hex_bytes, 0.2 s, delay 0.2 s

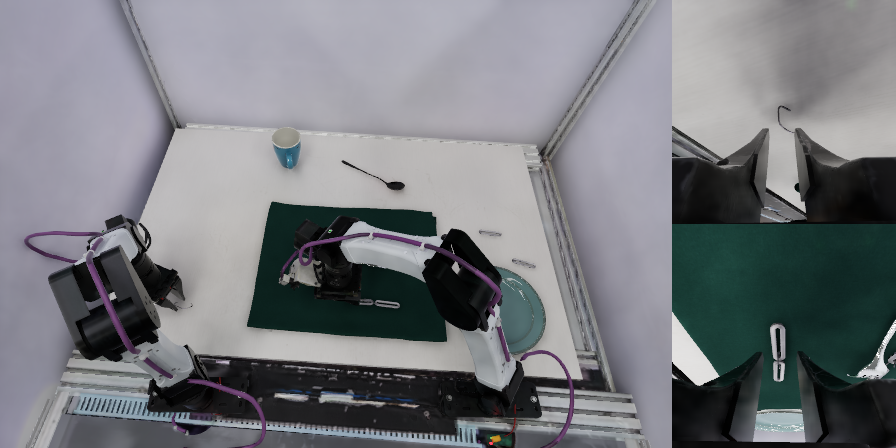R 53 889 382, 2 100 -2, 7 1 100, 32. L -366 901 369, 0 100 -1, 40 1 92, 24. Camera 930, 1 84 55, 100 -1 0

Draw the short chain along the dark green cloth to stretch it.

8048028348008008009F4800800800800800800B76
